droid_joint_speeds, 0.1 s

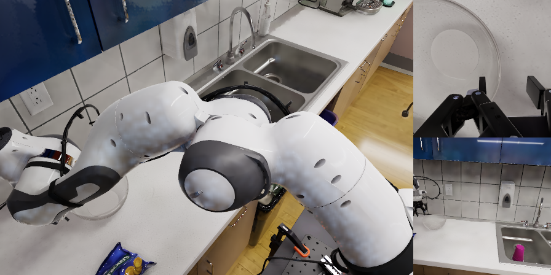R joints 11 53 15 -73 -25 123 11, 709 234 130, 5 -15 -99, -34 93 -15, 52. Camera 130 334 881, 44 -54 -72, -78 -63 0

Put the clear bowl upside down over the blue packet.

[-0.02, 0.12, -0.02, 0.01, -0.04, 0.13, 0.01, 0.40]
